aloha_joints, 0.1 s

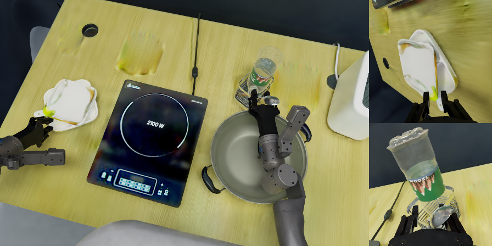R joints 1 10 -21 -80 31 -5 0, 554 -102 123, 95 30 -11, 25 -91 -33, 36. L joints -26 99 86 -104 2 3 16, 325 489 75, 71 -5 -70, -70 4 -71, 21. Camera 131 21 884, 34 9 -93, 25 -97 0
[-0.448, 1.731, 1.508, -1.816, 0.040, 0.047, 0.276, 0.29, 0.021, 0.183, -0.358, -1.397, 0.534, -0.092, 0.004, 0.50]

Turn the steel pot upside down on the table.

[-0.448, 1.731, 1.508, -1.816, 0.040, 0.047, 0.276, 0.28, -0.052, 0.211, -0.347, -1.472, 0.534, -0.105, -0.002, 0.53]
